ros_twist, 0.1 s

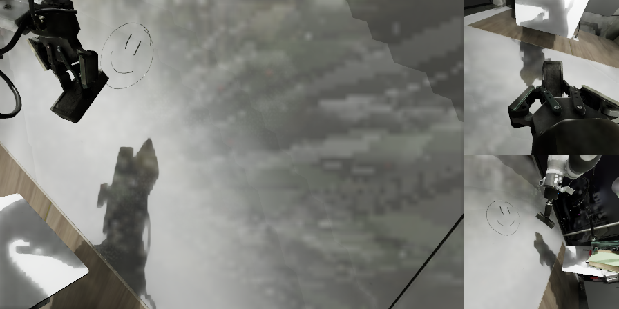R 428 77 389, 57 -2 -82, -18 97 -14, 49. Camera 100 -428 509, 92 36 -19, 40 -80 44

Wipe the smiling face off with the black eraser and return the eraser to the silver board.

twist: {linear: {x: 0.091, y: 0.027, z: 0.193}, angular: {x: 0.24, y: -0.64, z: -0.19}}
gripper: {position: 0.008}
